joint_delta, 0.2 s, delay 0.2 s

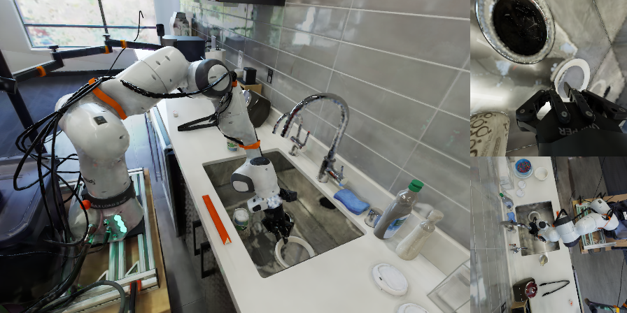R joints 24 65 -21 -112 70 187 95, 546 -158 27, 22 -38 -90, 45 -77 44, 29. Camera 123 -592 803, 34 75 -57, 93 -37 6

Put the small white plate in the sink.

R501495500494501499501499
